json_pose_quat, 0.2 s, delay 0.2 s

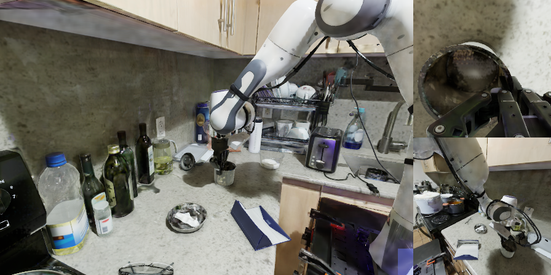R 582 -118 72, -1 -5 -100, 0 100 -5, 9. Camera 220 578 485, 50 -81 -31, -85 -53 2
{"arm": {"position": [0.582, -0.118, 0.072], "rotation": [0.004, -0.001, -1.000, 0.023], "gripper": 0.009}}

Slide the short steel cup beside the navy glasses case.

{"arm": {"position": [0.568, -0.117, 0.091], "rotation": [0.002, -0.009, -1.000, 0.024], "gripper": 0.000}}
